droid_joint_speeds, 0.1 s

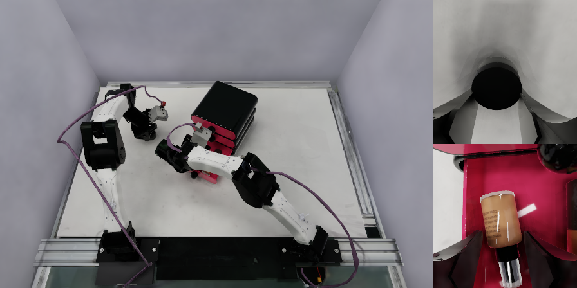R joints 59 144 119 -51 50 85, 367 98 34, 74 -25 -62, -45 -87 -20, 46. L joints 4 137 113 -63 24 79, 468 306 23, 8 -40 -91, -97 -25 3, 45. Camera -147 7 965, 51 0 -86, 0 -100 0

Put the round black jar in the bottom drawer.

[0.03, -0.11, 0.21, -0.33, 0.01, 0.05, 0.40, 0.00, 0.00, 0.00, 0.00, 0.00, 0.00, 1.00]
